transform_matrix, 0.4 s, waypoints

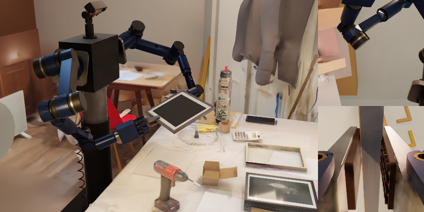R 407 -248 231, 81 48 34, -24 -27 93, 11. L 364 1 207, -28 -96 0, 0 0 100, 74. Camera 935 -1677 852, -32 88 -34, 94 34 0
right matrix: -0.537 -0.240 0.809 0.407 0.838 -0.266 0.477 -0.248 0.101 0.933 0.344 0.231; gripper: 0.011
left matrix: 0.961 -0.001 -0.277 0.364 -0.277 -0.002 -0.961 0.001 0.000 1.000 -0.002 0.207; gripper: 0.074

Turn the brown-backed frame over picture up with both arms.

right matrix: -0.173 -0.118 0.978 0.411 0.976 -0.152 0.154 -0.257 0.131 0.981 0.142 0.161; gripper: 0.000
left matrix: 0.962 0.002 -0.274 0.363 -0.274 0.001 -0.962 0.001 -0.002 1.000 0.002 0.207; gripper: 0.075
